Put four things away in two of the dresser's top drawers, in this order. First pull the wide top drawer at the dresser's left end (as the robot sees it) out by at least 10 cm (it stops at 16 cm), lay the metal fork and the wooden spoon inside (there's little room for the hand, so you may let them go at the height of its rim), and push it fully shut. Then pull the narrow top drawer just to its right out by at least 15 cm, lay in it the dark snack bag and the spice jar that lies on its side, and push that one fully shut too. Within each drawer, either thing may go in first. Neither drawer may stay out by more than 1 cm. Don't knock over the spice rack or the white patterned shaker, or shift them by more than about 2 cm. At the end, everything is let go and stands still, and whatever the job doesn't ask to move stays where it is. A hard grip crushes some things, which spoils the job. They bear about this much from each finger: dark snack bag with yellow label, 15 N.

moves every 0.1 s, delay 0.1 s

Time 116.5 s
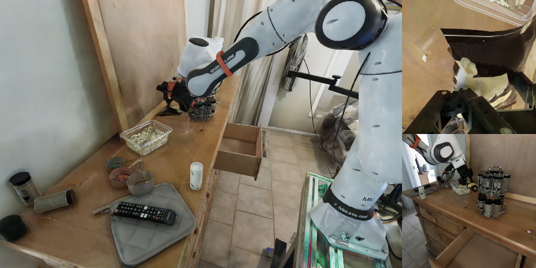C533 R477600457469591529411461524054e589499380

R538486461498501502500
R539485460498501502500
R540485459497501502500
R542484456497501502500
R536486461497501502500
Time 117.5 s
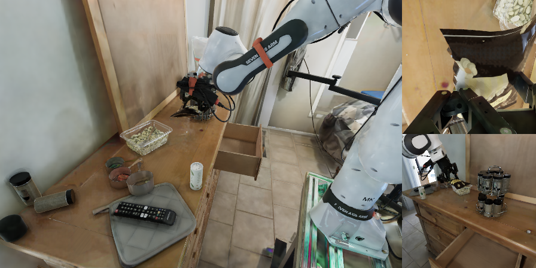C533 R496590438468591527411462524054e609487365

R545489462
R549489460497500500500
R543491465
R547493469
R551495472497499500500
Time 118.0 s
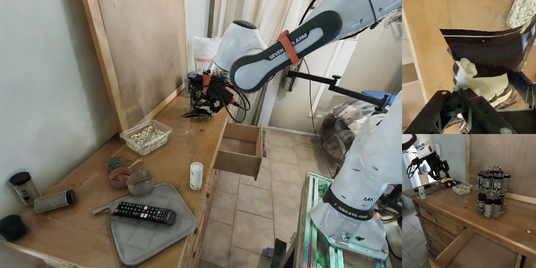C533 R508585427468591525411462525054e623485355

R557497474497498500500
R548498478497498500500
R549501485498498501500
R550506492497498501500
R555510498497498500500
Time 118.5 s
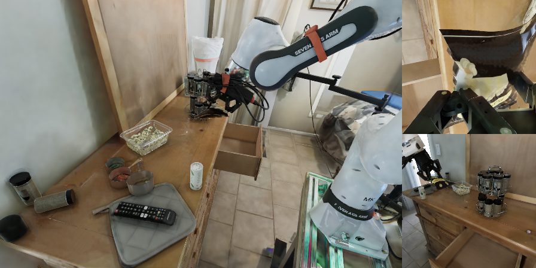C533 R522584424468592524410463524054e635485349

R545510497497499500500
R540513503497498501500
R536516509498498501500
R537520517498498501500
R530518514
